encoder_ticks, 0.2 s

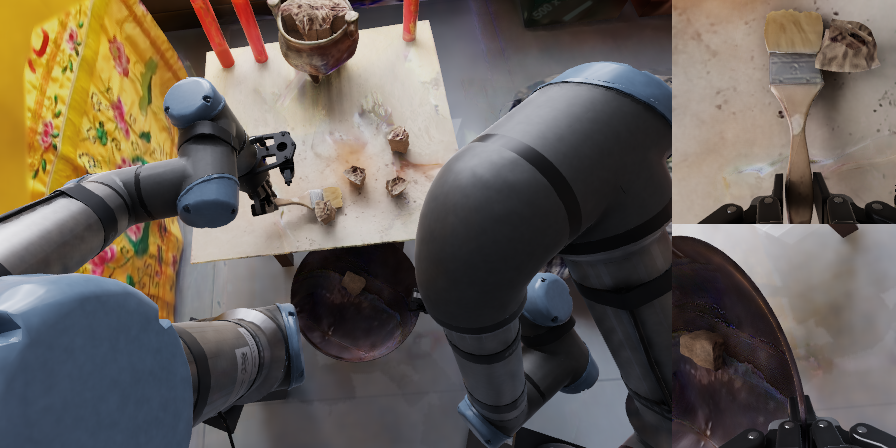R joints -35 -142 -154 54 110 58, 244 -28 -96, -3 55 -84, 3 -83 -55, 6. L joints -63 -80 -145 -45 85 90, 343 303 49, 4 -8 -100, -89 -45 0, 25. Camera 65 -1 740, 35 21 -91, 30 -95 -10
1651,432,295,2658,3302,2706,6,1331,1139,401,1533,3017,3071,25

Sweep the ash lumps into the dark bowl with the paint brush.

1651,432,295,2658,3302,2706,0,1324,1273,317,1484,3017,3058,0
